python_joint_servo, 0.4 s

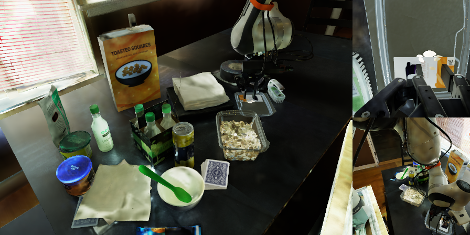R joints -24 36 -10 -123 14 158 15, 451 -310 23, -1 2 -100, 86 51 0, 31. Camera 206 496 533, 49 -63 -60, -81 -58 -5
arm.servo_j([-0.411, 0.633, -0.172, -2.154, 0.252, 2.749, 0.266])
arm.gripper.move(0.031)

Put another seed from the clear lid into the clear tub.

arm.servo_j([-0.408, 0.665, -0.170, -2.140, 0.268, 2.785, 0.280])
